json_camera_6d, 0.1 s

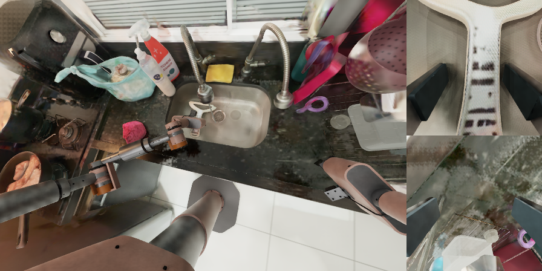R 370 113 414, 26 -2 97, -64 -75 16, 78. L -35 -84 803, 27 -16 95, 96 16 -25, 60. Camera 752, -20 -25 -95
{"right": {"position": [0.370, 0.113, 0.414], "rotation": [-0.726, 0.657, 0.205, -0.638, -0.754, 0.157], "gripper": 0.078}, "left": {"position": [-0.035, -0.084, 0.803], "rotation": [0.117, -0.974, -0.195, 0.955, 0.164, -0.246], "gripper": 0.060}}

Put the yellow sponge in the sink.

{"right": {"position": [0.371, 0.115, 0.413], "rotation": [-0.726, 0.657, 0.205, -0.638, -0.754, 0.157], "gripper": 0.078}, "left": {"position": [-0.035, -0.086, 0.797], "rotation": [0.116, -0.974, -0.196, 0.955, 0.164, -0.247], "gripper": 0.078}}
